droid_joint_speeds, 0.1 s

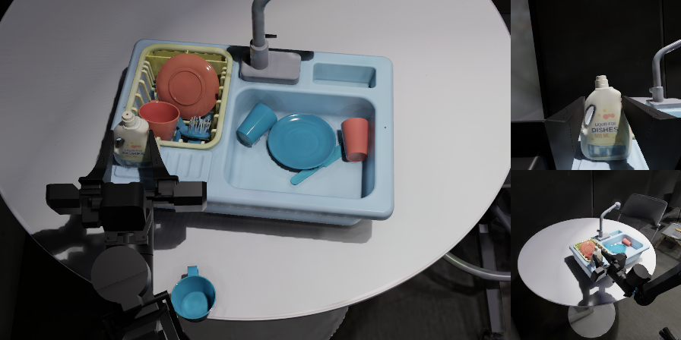R joints 26 136 69 84 21 -2, 551 196 164, 96 7 28, 10 -99 -8, 42. Camera 143 17 799, 50 3 -86, 4 -100 -1

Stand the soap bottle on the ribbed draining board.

[0.01, 0.01, 0.00, 0.01, 0.01, -0.02, 0.55]
